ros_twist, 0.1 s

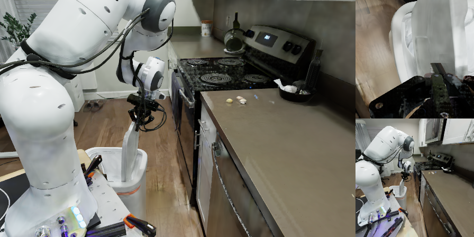R 401 357 -110, -33 9 -94, -63 72 29, 1. Camera -30 -498 445, 55 69 -47, 78 -62 0

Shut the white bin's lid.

twist: {linear: {x: -0.103, y: 0.105, z: 0.006}, angular: {x: -0.03, y: -0.12, z: -0.13}}
gripper: {position: 0.001}
